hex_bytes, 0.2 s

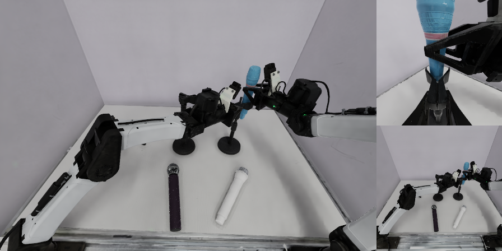R 239 291 560, -59 -1 81, -81 7 -59, 34. L 196 355 521, 79 13 59, 60 0 -80, 29. Camera 592, 1 65 76, 100 -1 0

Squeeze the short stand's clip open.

7FF802802800800800FFF8008088007E8803810FFF
